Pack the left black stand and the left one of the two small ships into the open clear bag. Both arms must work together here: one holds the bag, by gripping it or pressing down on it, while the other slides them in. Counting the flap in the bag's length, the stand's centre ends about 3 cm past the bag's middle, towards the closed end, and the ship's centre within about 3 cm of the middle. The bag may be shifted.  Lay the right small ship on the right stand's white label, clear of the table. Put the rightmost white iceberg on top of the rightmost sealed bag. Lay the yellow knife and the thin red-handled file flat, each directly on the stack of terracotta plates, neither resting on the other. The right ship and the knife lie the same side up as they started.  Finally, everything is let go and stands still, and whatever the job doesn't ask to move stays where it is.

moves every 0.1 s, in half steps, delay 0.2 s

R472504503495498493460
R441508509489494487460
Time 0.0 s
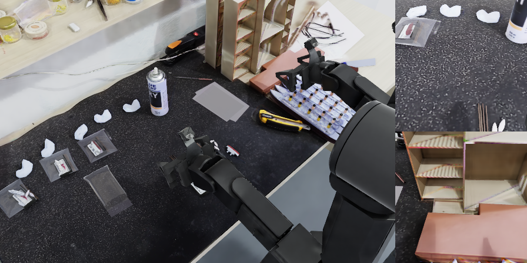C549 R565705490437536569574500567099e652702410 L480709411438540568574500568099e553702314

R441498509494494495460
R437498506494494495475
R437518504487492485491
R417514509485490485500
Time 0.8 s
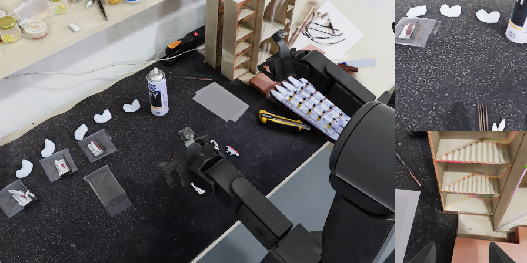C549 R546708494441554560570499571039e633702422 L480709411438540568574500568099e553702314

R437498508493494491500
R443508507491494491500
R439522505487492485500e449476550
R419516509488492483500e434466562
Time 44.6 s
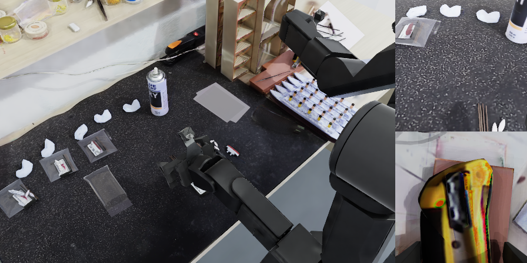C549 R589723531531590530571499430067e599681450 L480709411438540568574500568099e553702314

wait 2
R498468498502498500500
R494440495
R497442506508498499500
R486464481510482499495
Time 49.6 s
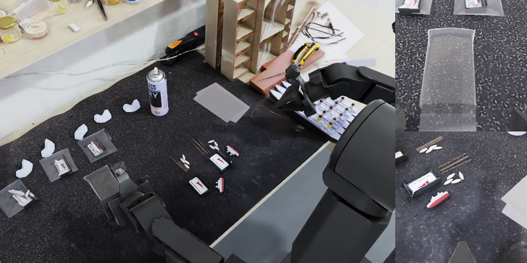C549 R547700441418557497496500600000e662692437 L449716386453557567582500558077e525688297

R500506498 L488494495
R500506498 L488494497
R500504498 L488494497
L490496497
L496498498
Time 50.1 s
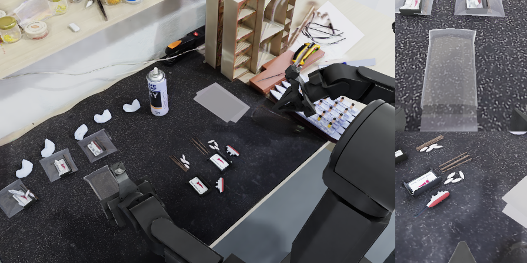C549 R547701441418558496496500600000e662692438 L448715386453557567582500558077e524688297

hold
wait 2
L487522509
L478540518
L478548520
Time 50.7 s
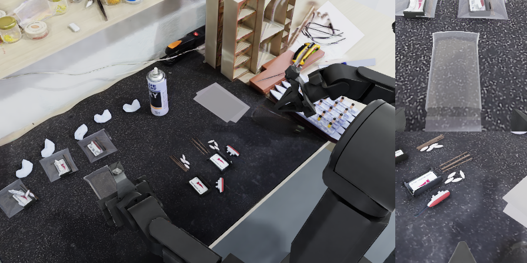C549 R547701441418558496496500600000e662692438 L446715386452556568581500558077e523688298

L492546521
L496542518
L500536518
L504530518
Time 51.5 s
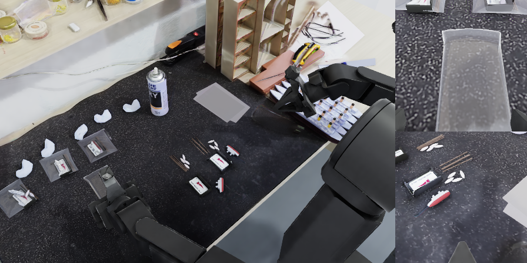C549 R547701441418558496496500600000e662692438 L439724389451556566581501559077e518687303

L510526521
L512522519
L515518515
L517514514
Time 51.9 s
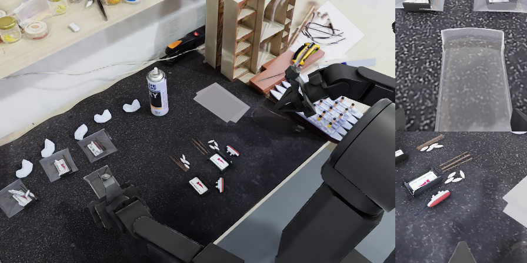C549 R547701441418558496496500600000e662692438 L438727390451556566581501559077e517688305

L515512513
L515512513
L517512514
L513510511
L507506507
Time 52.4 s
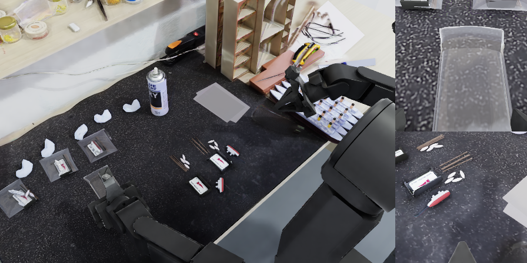C549 R547701441418558496496500600000e662692438 L439728391451556567581500559077e517688306

hold
hold
hold
L500498500500500500492
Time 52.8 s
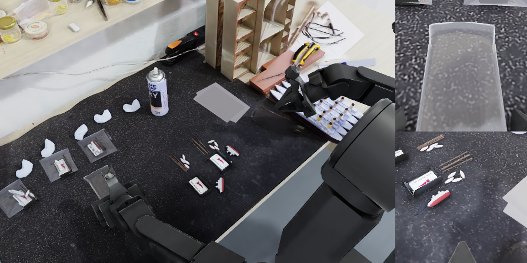C549 R547701441418558496496500600000e662692438 L440729392452557567581500558077e518688306

L500498500500500500492
L500498500500500500485
L500498500500500500485
L500498500500500500485
L500498500500500500485
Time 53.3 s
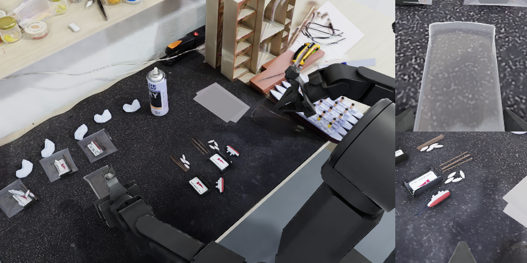C549 R547701441418558496496500600000e662692438 L440729392452557567581500558061e518688306

L500498500500500500485
L500498500500500500485
L500498500500500500485
L500500500500500500486
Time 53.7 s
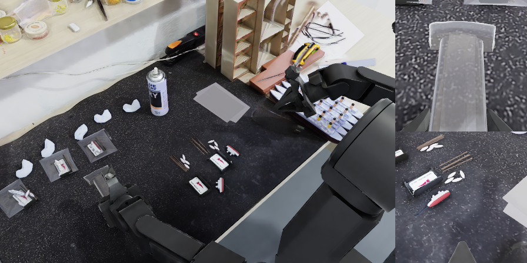C549 R547701441418558496496500600000e662692438 L440729392452557567581500558035e518688306

L500500500500500500489
L500500500500500500492
L498500500500500500492
L500468502
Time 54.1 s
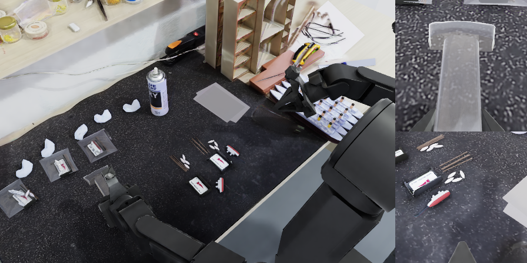C549 R547701441418558496496500600000e662692438 L440729392452557567581500558031e518688306

L500438504
L499418538496504500490
L502418570490506497490
L498422590492508499490
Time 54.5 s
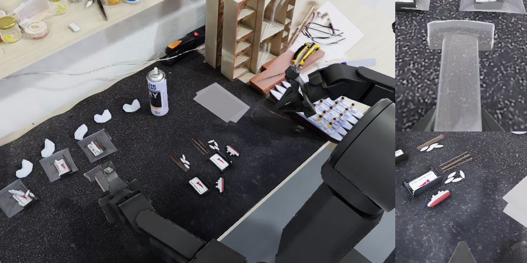C549 R547701441418558496496500600000e662692438 L441723393455563563581499558031e516688309

L506436593494510497490
L513462579491508493490
L508480549494504497490
L503480551494506497490
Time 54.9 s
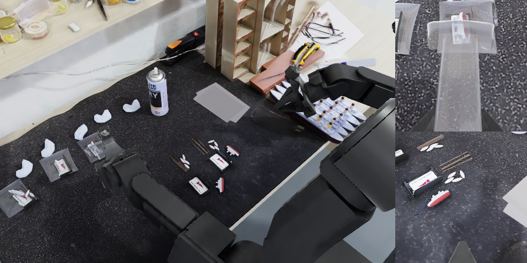C549 R547701441418558496496500600000e662692438 L441711409460569560584501554031e510686319

L505486555489506493490
L503474577489506493490
L503478555494504495490
L504490549492504495490
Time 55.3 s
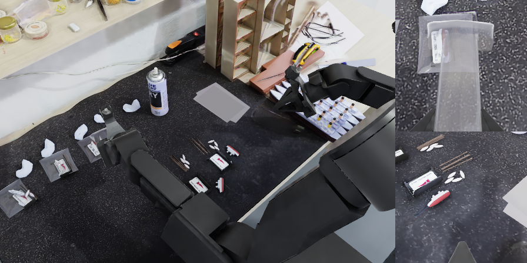C549 R547701441418558496496500600000e662692438 L442706419465575557586501551031e505684328

L505502551485504491490
L509494575485506491490
L505484559494504495490
L501496550492504495490
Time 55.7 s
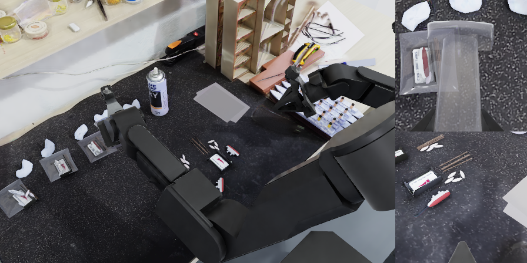C549 R547701441418558496496500600000e662692438 L443703430470580552588502548031e501680339

L503512551483504490490
L509510573481506488490
L507492559492504495490
L504504549490504495490
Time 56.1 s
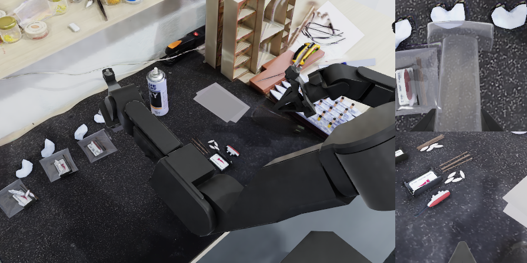C549 R547701441418558496496500600000e662692438 L444702439475585547589501546031e497676350

L504522545485504493490
L507524553485504489490
L509504557489506493490
L502508526492502495490
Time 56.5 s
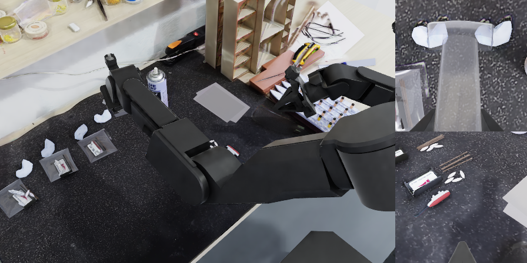C549 R547701441418558496496500600000e662692438 L445702452480589541590500543031e495667363

L501516514492500495490
L501516514492502495490
L506514521490502495490
L504500524
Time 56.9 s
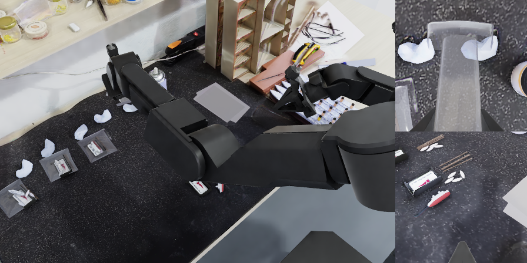C549 R547701441418558496496500600000e662692438 L445703457484591537591500541031e493660371

L502502520496502498490
L503512512494502497490
L501512510492502497490
L505508512494502497490
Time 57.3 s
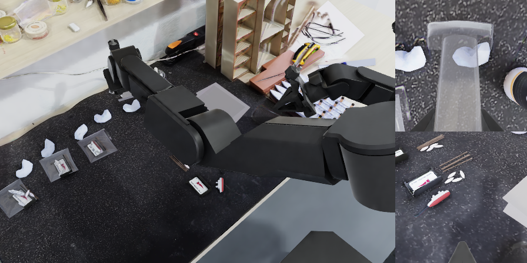C549 R547701441418558496496500600000e662692438 L445702461485592536591499541031e493655376

L505506511
L504506504
L502510498
L500506498
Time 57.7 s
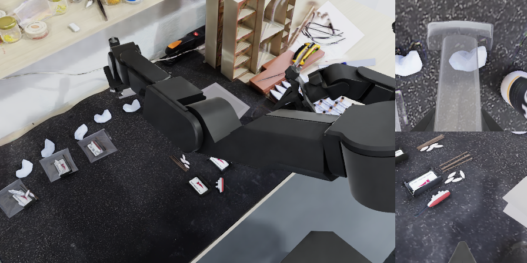C549 R547701441418558496496500600000e662692438 L446702463486593534592499540031e493651379

L500506498
hold
hold
hold
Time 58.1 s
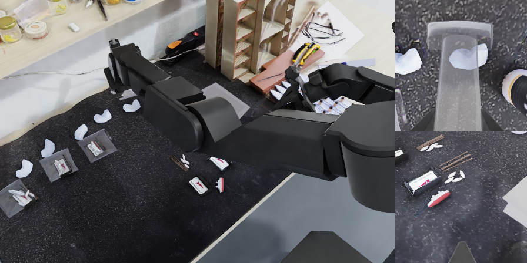C549 R547701441418558496496500600000e662692438 L446703463486593533592499540031e493651380

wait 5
L500522502506502503490
L500546502512502505490
L505564490508500503490
L510574479504500500490
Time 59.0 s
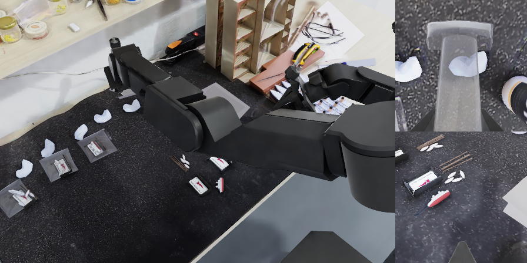C549 R547701441418558496496500600000e662692438 L444703466483590540592500539031e493652379

L508574475502498500490
L504564474502498500490
L501534470494502495490
L501516464485504493490
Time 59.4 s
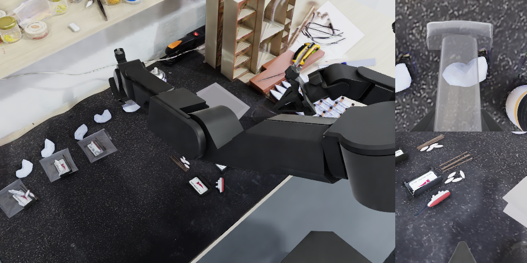C549 R547701441418558496496500600000e662692438 L446713466481587545592500538031e494656378

L493500463484504495490
L487496461484504495490
L483488462484504497490
L485490463486502497490
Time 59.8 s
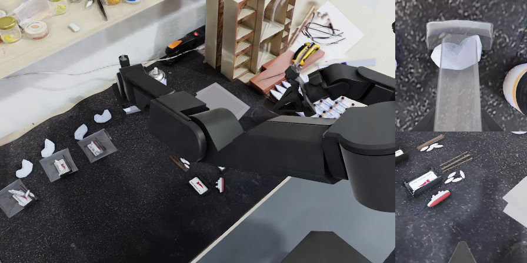C549 R547701441418558496496500600000e662692438 L449715461489593536595499532031e494656377

L489492465488504497490
L489494463488504497490
L491496461488504497490
L491496463490504497490
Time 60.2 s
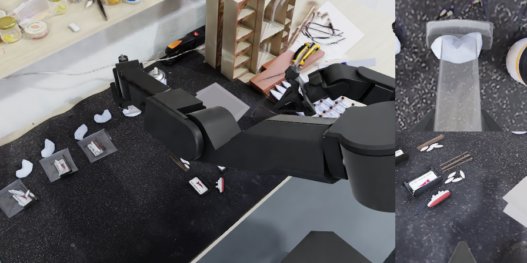C549 R547701441418558496496500600000e662692438 L450713456493596527596499528031e493654376

L491496467492504499490
L491494471494504499490
L494498473496504500490
L496502474496502500490
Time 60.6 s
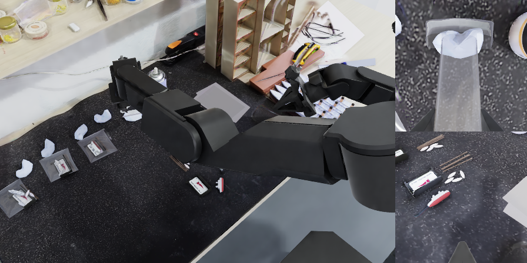C549 R547701441418558496496500600000e662692438 L450711452496598520597499523031e492654375

L497506472496502500490
L499508470494502499490
L496510474
L496512480
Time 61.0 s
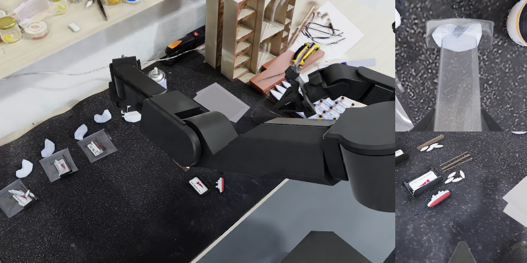C549 R547701441418558496496500600000e662692438 L451710450496598518598500520031e491655374

L494512481
L494512481
L494512481
L494512481
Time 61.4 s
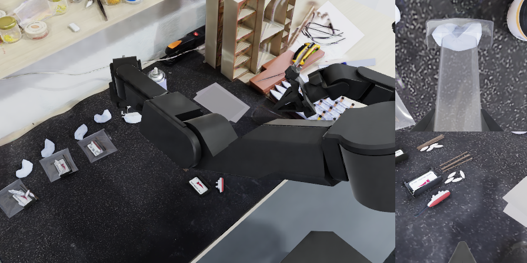C549 R547701441418558496496500600000e662692438 L451710449496598517598501520031e491656373

L495512484
L495510486
L497508488
L497508490
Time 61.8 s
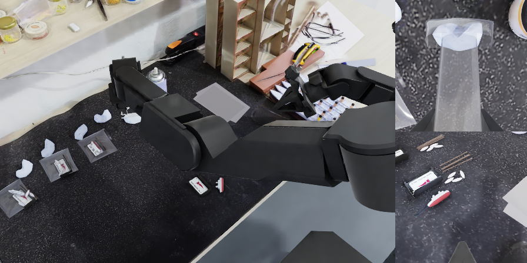C549 R547701441418558496496500600000e662692438 L450710449496598518598501520031e491656372

L499506494
L500506496
L500506496
L500506496
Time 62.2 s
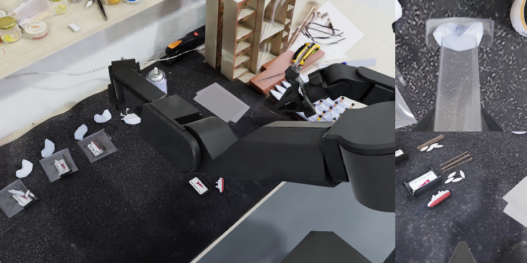C549 R547701441418558496496500600000e662692438 L450710448496598517598500520031e491657372

L500506496
L500506496
L500506496
L501502492496500498490
L503500486492500497490
L501498484490500497490
L503494494492502497490
L500466502510506499490
L497440510526510500490
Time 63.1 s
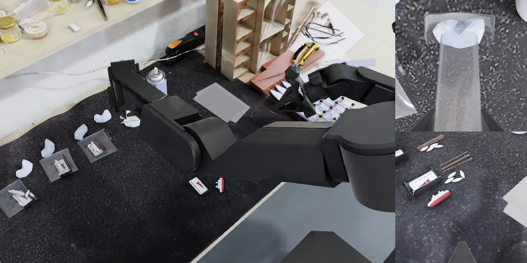C549 R547701441418558496496500600000e662692438 L450711445498599511598500521031e491658369

L499434506542514506490
L512432505545516508490
L520452496545516510490
L525468490545516508490e508540416
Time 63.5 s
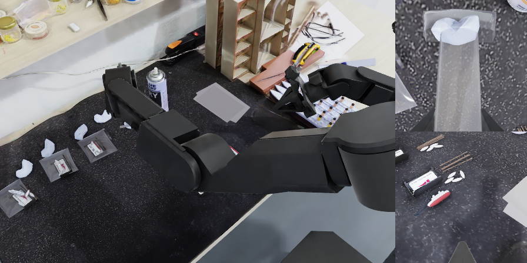C549 R547701441418558496496500600000e662692438 L451707440501596527599495514031e491664359

L526484484543514508490e506532414
L520496476537516511490
L532504481539518508490
L533502485542516506490
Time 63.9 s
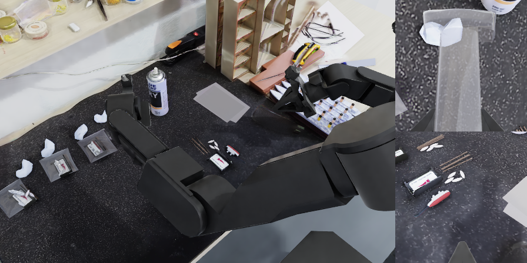C549 R547701441418558496496500600000e662692438 L455710432502585552600495504031e494674342

L526500480540514506490
L522500478540514506490
L522506484536512505490
L519512488528510505490
